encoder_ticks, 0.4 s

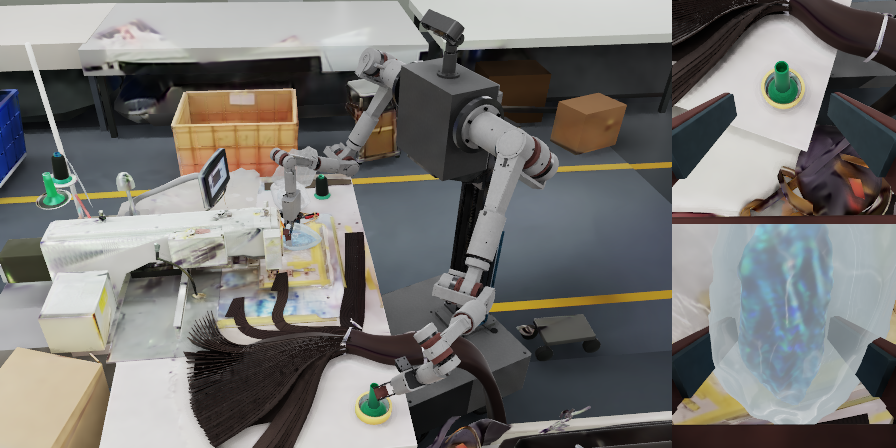R joints 118 -82 -103 -90 14 116 58, 465 -267 14, 0 0 -100, -70 -71 0, 77. L joints -127 -67 66 -68 -39 124 106, 564 582 156, 0 -57 -82, -100 3 -2, 77. Torso joints 644. Base. Camera 1104 1367 1277, -37 -74 -56, -90 45 0
3396,1112,882,1026,2211,3366,2712,77,605,1284,2801,1273,1607,3464,3255,77,644,0,0,2048

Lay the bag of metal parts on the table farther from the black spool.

3399,1112,882,1020,2211,3378,2712,78,605,1284,2801,1273,1607,3464,3255,78,644,0,0,2048
